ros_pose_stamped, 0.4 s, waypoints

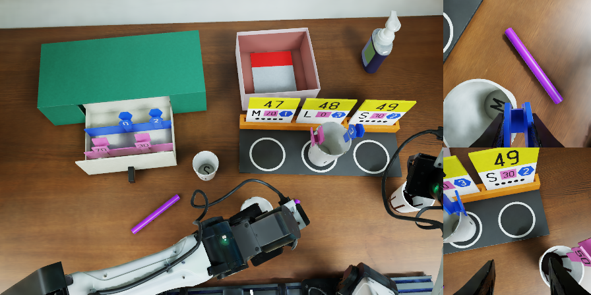R 227 -357 239, 61 -15 -78, -24 -97 -1, 37. L 140 -74 125, 30 -42 -86, -88 -47 -8, 17. Camera 26 38 897, 35 -2 -93, -4 -100 1
right_pose: {position: {x: 0.2271, y: -0.3566, z: 0.2394}, orientation: {x: 0.936, y: -0.115, z: 0.330, w: 0.037}}
right_gripper: {position: 0.0373}
left_pose: {position: {x: 0.1397, y: -0.0742, z: 0.1249}, orientation: {x: 0.820, y: -0.505, z: 0.248, w: 0.104}}
left_gripper: {position: 0.0169}

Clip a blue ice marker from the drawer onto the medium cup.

right_pose: {position: {x: 0.2272, y: -0.3565, z: 0.2393}, orientation: {x: 0.936, y: -0.115, z: 0.330, w: 0.038}}
right_gripper: {position: 0.0381}
left_pose: {position: {x: 0.1411, y: -0.0744, z: 0.1251}, orientation: {x: 0.820, y: -0.504, z: 0.252, w: 0.102}}
left_gripper: {position: 0.0135}
